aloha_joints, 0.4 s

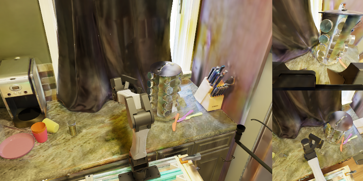R joints 4 84 59 -11 49 28, 386 -91 181, 58 -72 -38, -78 -62 0, 74. Camera -654 214 955, 80 -24 -55, -29 -96 0
[0.062, 1.458, 1.029, -0.189, 0.859, 0.496, 1.00]

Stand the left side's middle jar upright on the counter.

[0.118, 1.687, 1.091, 0.088, 1.328, 0.480, 0.99]
